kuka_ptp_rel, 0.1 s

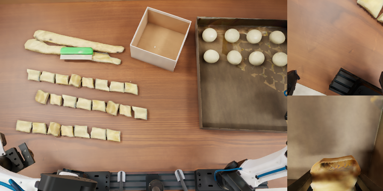R joints -51 108 73 -54 1 -50, 210 -515 54, -1 0 -100, -4 -100 0, 44. L joints 77 66 49 -66 8 46, 67 433 128, 17 8 -98, 50 -87 1, 94. Camera 38 27 919, 29 0 -96, -2 -100 -1

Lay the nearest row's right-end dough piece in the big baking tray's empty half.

R: PTP_REL {A1 -0.02, A2 0.26, A3 -0.02, A4 0.28, A5 0.00, A6 -0.04}
R: GRIP(42.4)
